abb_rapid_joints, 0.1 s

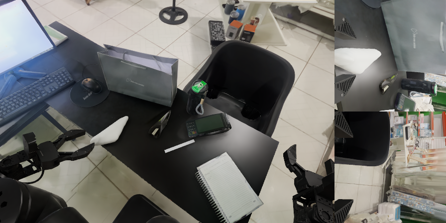R joints 2 -8 -4 -120 -7 37 8, 591 -245 140, 96 13 -26, 14 -99 0, 108. L joints -92 150 -142 -112 47 -30 -28, 171 467 81, 88 -20 -44, -22 -97 -1, 67. Camera 129 50 763, 42 29 -86, 58 -82 0
T_ROB_R: MoveAbsJ [2.1,-7.9,-3.8,-120.0,-7.3,37.0,7.9], vmax, fine, tool0;
T_ROB_R: g_MoveTo 107.8;
T_ROB_L: MoveAbsJ [-91.6,150.4,-142.2,-112.1,46.9,-29.7,-28.4], vmax, fine, tool0;
T_ROB_L: g_MoveTo 67.4;

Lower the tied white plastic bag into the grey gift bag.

T_ROB_L: MoveAbsJ [-95.5,148.4,-144.5,-109.6,45.6,-28.9,-27.5], vmax, fine, tool0;
T_ROB_L: g_MoveTo 68.0;
